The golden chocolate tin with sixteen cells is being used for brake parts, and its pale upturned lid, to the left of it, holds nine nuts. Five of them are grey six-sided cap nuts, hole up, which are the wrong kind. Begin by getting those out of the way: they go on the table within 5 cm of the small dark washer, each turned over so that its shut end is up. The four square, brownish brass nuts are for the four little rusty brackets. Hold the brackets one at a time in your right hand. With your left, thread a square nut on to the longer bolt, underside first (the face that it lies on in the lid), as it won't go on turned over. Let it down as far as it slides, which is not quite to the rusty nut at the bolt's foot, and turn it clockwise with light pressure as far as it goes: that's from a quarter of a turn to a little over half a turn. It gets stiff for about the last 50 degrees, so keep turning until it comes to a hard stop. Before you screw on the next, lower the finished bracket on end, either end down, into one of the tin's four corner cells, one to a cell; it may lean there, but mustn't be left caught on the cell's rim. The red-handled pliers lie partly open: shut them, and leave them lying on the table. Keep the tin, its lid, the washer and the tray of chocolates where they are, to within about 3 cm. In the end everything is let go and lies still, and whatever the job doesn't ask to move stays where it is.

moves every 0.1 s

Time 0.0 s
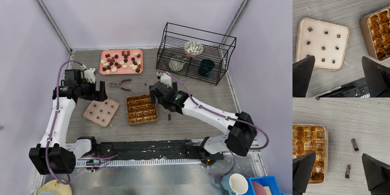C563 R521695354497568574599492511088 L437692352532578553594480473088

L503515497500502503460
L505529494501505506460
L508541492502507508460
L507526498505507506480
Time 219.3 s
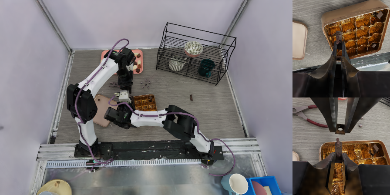C563 R477709354514529595597478492014 L477700361519598504598482491012

R497486502505502505490
R499490502503501503490
R500493501
R500495500
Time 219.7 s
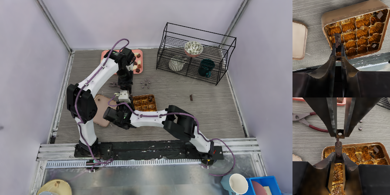C563 R476707354515526595598481490014 L477700361519598504598482491012

R500496500
R501497500
R501497500
R500497500
R501498500
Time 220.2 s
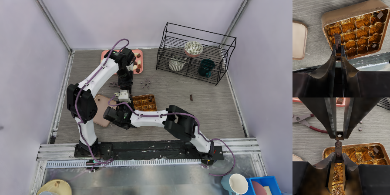C563 R476706354515526596598482490014 L477700361519598503598482491012

hold
R501502500
R501503500
R501503500
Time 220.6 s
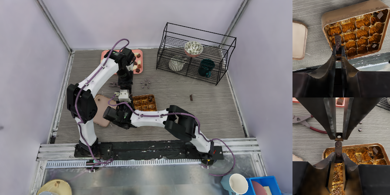C563 R476706354515525596598482490014 L477700361519598503598482491012

R501503500
R500503500
R500503500
R500503500
R500503500
R500503500 L500503502
R500503500 L500505503
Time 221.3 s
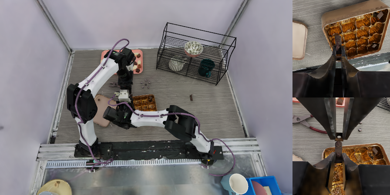C563 R476706354515525596598482490014 L477700361519598503598482491012

R500503500 L500505503
R500503500 L501507504
R500503500 L501507504
R501502500 L501505504
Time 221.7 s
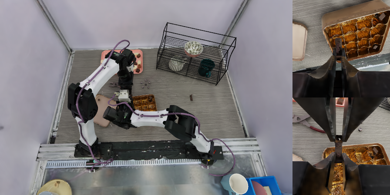C563 R476706354514526596598482490014 L477702361518598502598482491012

R501502500 L501503504
R501502500 L501501504
R501502500 L501500503
L500500503
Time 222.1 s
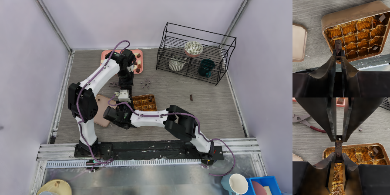C563 R476706354514526595598482490014 L477703362518598503598482491012

L500500502
hold
hold
hold
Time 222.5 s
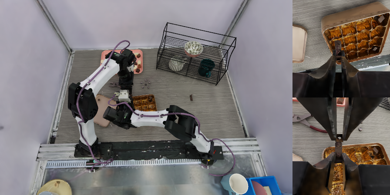C563 R476706354514526595598482490014 L477703362519598503598482491012

hold
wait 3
L500501500
L500502500
L500504501
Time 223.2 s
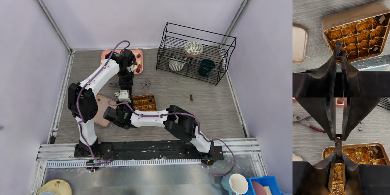C563 R476706354514526595598481490014 L477704362518598503598482490012

L500504501
L500504502
L500505502
L500504502
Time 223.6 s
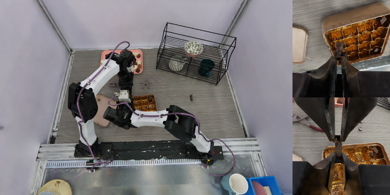C563 R476706354514526595598481491014 L477705362518598503598482490012

L500502501
hold
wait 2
L500502500499492500490
L499504500497483500490
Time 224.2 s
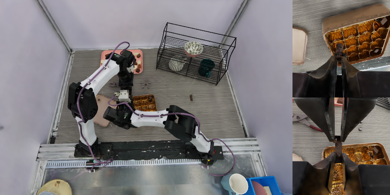C563 R476706354514526595598481491014 L477706362519598503598482492012

L499507500496476499490
L499507500495471499490
L499505500495469499490
L499500500496468499490
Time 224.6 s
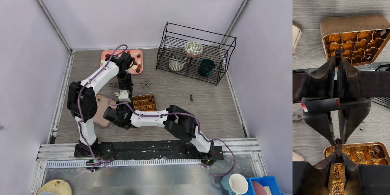C563 R475707354513527595598482492014 L477710362519598502597481516012

R501498500 L498498500496467499490
R501497501 L498497500497467499490
R501496501 L499497499497467500490
R501496501 L499498499496467500490
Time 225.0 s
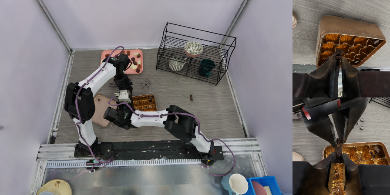C563 R476707354513528595598481492014 L476710362519598503588482544012

R501496501 L499498499496467500490
R500496502 L498499499496467500490
R500495502 L498499499496467500490
R499495502 L498499499495467500490
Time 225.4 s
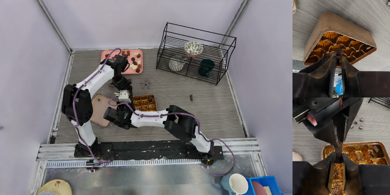C563 R476707354514528595598480492014 L476710362518598504572484567012

R499495501 L498500499495467500490
R499495501 L498500499495466500490
R499495502 L498500499495466500490
R499494502502502502490 L498499499495466500490
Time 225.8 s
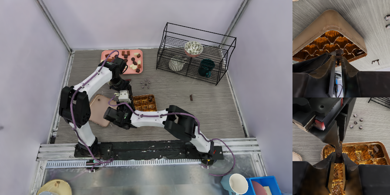C563 R476708354514528595598480492014 L476711362518598504550487586012

R499494502 L498499499494467500490
R499495501 L498500498494466500490
R499496501 L498500498494466501490
R498496500 L498500497494466501490
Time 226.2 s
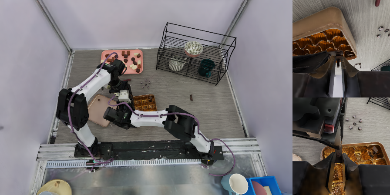C563 R476707354515527595598480490014 L475710362518598504523492597012

R499498500 L498500499497483502490
L497501500500499502490
L497502501502513503490
L498502502503521503490
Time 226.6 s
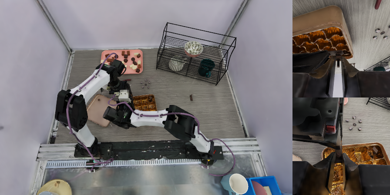C563 R476706355515526595598481489014 L475710362518598505520491598012

L499502502504527504490
L499502501504529504490
L499501501504530504490
R498500499 L499500501505530504490
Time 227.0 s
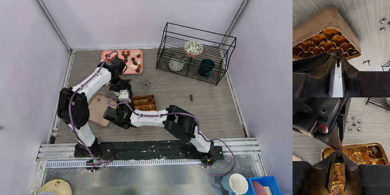C563 R476706354516526595598481489014 L476710363519598505544487589012

L499500501505531504490
L499500501505531504490
L498501501505531504490
L498501502505531504490
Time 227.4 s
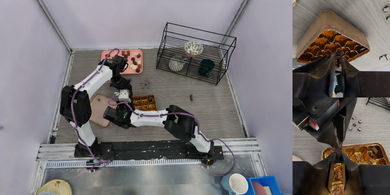C563 R476706355515526595598482489014 L476709363520598505567483572012

L499501502505531504490
L499501501505531505490
R500502499 L499501501506531505490
R500502499 L500501501506532505490
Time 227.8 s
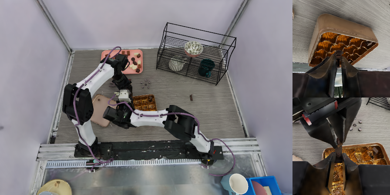C563 R476706355515526595598482489014 L477709363521598504584479550012

R500502499 L500501501506532505490
R500502499 L500501500506532505490
R500502499 L500501500506532505490
R500502499 L500501500506532505490
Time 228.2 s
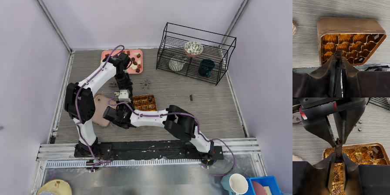C563 R476706355515526595598482489014 L477709363522597504594478524011

R501502499 L500502500506533505490
R500502499 L500501500506533505490
R500502500 L500501500506533505490
L500501500506533505490
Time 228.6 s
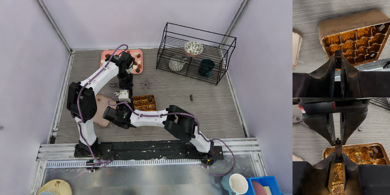C563 R476706354515526595598482489014 L478709363523597503597478495011

L501501499506533505490
L501501499507533505490
L501501499507533505490
L501501499506533505490
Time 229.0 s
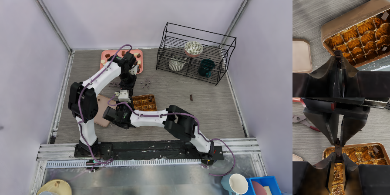C563 R476706354515526595598482490014 L478709362522597503593480469011

L500500500500500500490
L500500500500500500490
hold
hold
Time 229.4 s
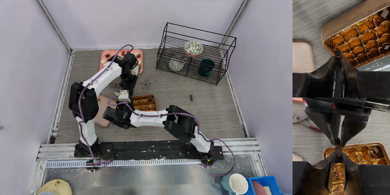C563 R476706354515526595598482490014 L478709362522597503592480466011

hold
L501500499500501500517
L500501499500500500517
L500501499500500500515
hold
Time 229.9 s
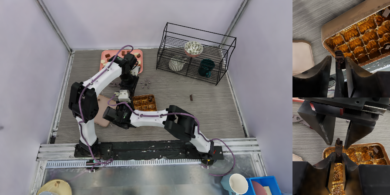C563 R476706354515526595598482490014 L478710362522598502592480466027

L501498501
L501498502
L501498502
L501498501
L501498501
L498485501
L495472500
L493460500
L491452498
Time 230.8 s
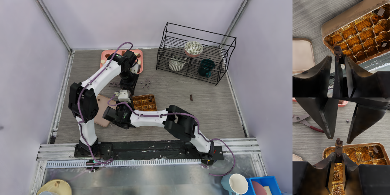C563 R476706354515526595598482490014 L478704363523597504592480465027

L477465498499501501500
L464479498498502502500
R501499500493502504490 L457493498497505503500
R501497500487504509490 L457497499499508502500
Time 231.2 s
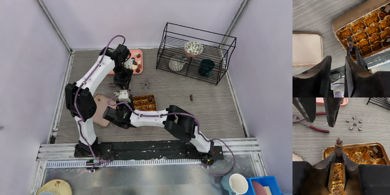C563 R476705354515527595598483489014 L469699366521598504592481466027

R501495500481505513490 L464502495499513503500
R503500500477507514490 L468505492500517503500
R508508497474507512490 L472507492501519503500
R508511494472507512490 L472507493501520503500
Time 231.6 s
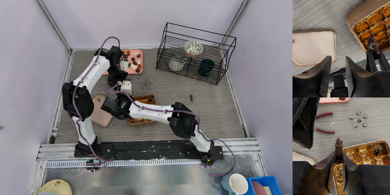C563 R475698357515544589599498485014 L460703365519598499587483454027

R507513491471506512490 L472507497503520503500
R506515490471506512490 L473508500504520503500
R505514489471507512490 L473509500504521503500
R504513489471507512490 L474509501504521503500
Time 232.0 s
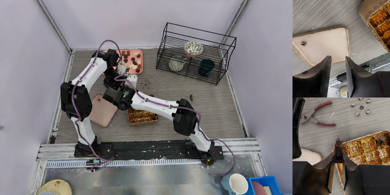C563 R476697358512564576597508478014 L452708365515599496578486439027

R503511488470507513490 L474508502505521503500
R503510487470507513490 L473508502505520503500
R502509487470507514490 L473508501505520503500
R501508486470507514490 L473508502505520504500
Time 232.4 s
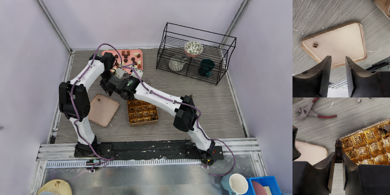C563 R477695359506580560593517469014 L444713365511599495567489426027

R500508485470506514490 L473509502504521504500
R499507484470506514490 L473509502504521504500
R499506484470506515490 L473509502504521503500
R498505484469507515490 L473509502504520503500
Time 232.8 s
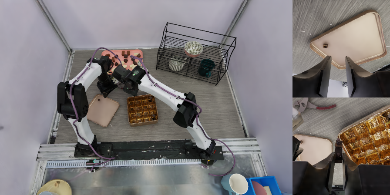C563 R478694360497591542588522459014 L436718365507600495552492415027

R497503483469507516490 L474509503504520503500
R496502484469507516490 L475509503504520504500
R496505482469506515490 L477510503504519504500
R495507482470506514490 L479510502503517503500
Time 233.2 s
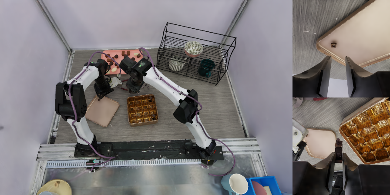C563 R479693361486596523582524448014 L428723365503600495537494407027

R493518483472505510490 L484510502503514502500
R493526483475504506490 L487508502503511502500
R492526484479503503490 L492506501503508501500
R493524485483502501490 L495504501502505501500
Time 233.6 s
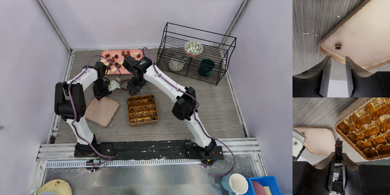C563 R479700361483598508579518441014 L425727366501600496528496404027

R494519486486501501490 L497503500502503500500
R495515488488501501490 L497502499
R496512489489502501490 L497503497
R497512490490502500490 L498502496
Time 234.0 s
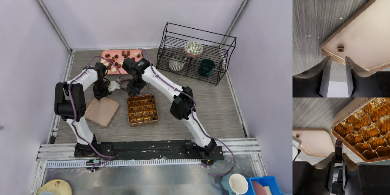C563 R478704360484599504579515441014 L425729367501600498526498404027

R497513491490502500490 L498502496
R497512490490502500490 L498503495
R498512490490502500490 L498503495
R498509490490502500490 L498502495
